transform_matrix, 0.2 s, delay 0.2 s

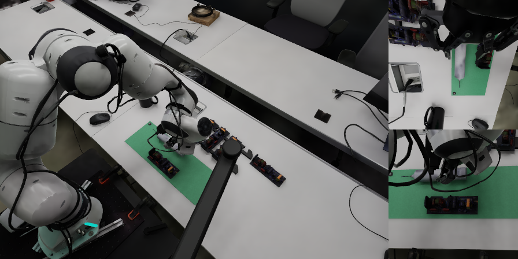R 480 32 80, -3 57 -82, -100 -4 1, 75. Camera 145 -435 977, 41 39 -82, 69 -73 0
matrix: 0.026 -0.999 -0.028 0.480 -0.818 -0.038 0.574 0.032 -0.575 0.008 -0.818 0.080; gripper: 0.075

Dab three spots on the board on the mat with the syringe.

matrix: 0.027 -0.999 -0.028 0.480 -0.819 -0.038 0.573 0.033 -0.574 0.008 -0.819 0.064
